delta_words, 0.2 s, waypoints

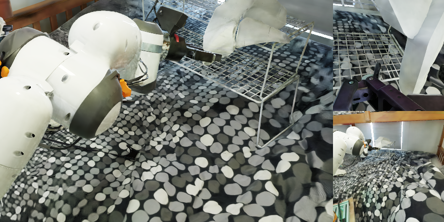R 138 579 1102, 87 34 35, 43 -20 -88, 85. Camera 898, 0 58 81, 100 0 0

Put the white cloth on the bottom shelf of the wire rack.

R right 4 up 2 away 3 cw 1 close 73
